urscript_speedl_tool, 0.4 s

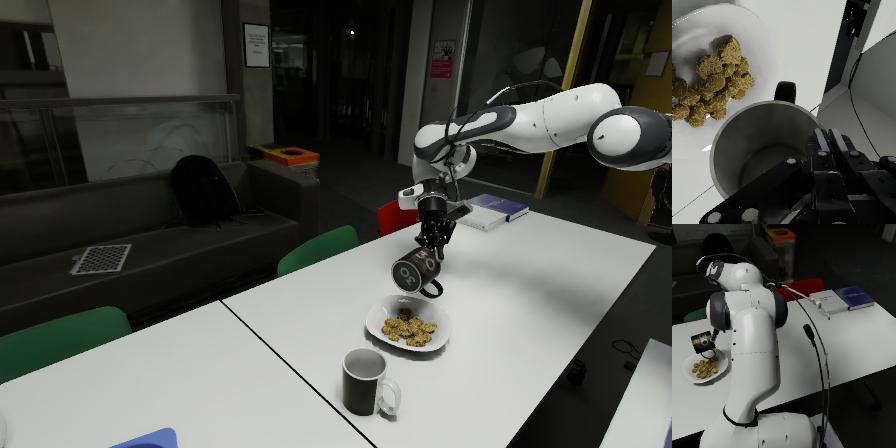R 265 432 831, -2 59 -80, 53 -67 -51, 6. Camera 629, 1 39 92, 100 -3 0

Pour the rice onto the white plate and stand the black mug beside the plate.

speedl(in_tool([0.072, -0.020, -0.038, 0.55, 1.01, 0.59]), a=5)
rq_move(254)
